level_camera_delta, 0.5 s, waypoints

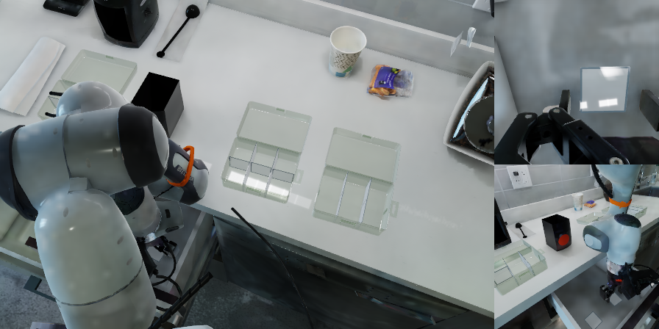R -234 1140 338, 0 100 0, -87 0 49, 68. Camera 962, 0 89 45, 100 0 0

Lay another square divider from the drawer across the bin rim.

R501507501500498499499
